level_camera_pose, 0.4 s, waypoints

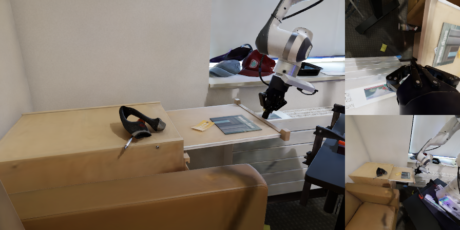R 376 380 987, -33 94 -8, -91 -34 -23, 5. Camera 341, 0 35 94, 100 1 0
R594595497467594492409466477005

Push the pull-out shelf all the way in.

R594596497467594491409466478005
